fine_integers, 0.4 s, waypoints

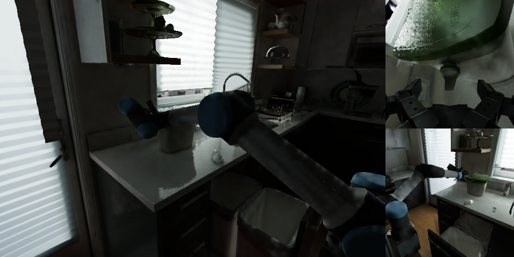R 919 149 171, 53 -66 -53, -75 -7 -66, 85. Camera -34 624 479, 75 -59 -30, -62 -79 3
91911,14927,17061,17269,-21420,15157,8499

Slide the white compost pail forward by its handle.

91911,14927,17062,17285,-21409,15201,4500
